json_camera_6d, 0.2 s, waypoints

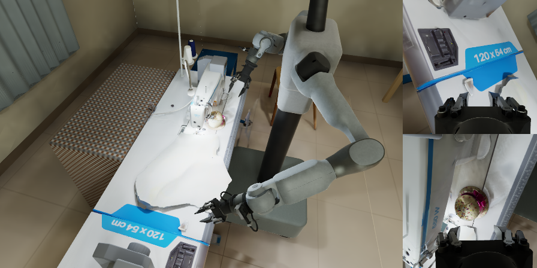R 183 -225 1421, -43 81 41, 89 31 32, 66. L -9 332 1025, -75 42 52, -54 -84 -9, 39. Camera 1068, 0 -69 -73
{"right": {"position": [0.183, -0.225, 1.421], "rotation": [-0.132, -0.503, 0.854, 0.893, 0.315, 0.323], "gripper": 0.066}, "left": {"position": [-0.009, 0.332, 1.025], "rotation": [-0.396, 0.344, -0.851, -0.535, -0.840, -0.090], "gripper": 0.039}}

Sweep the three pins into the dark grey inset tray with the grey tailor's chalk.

{"done": true}
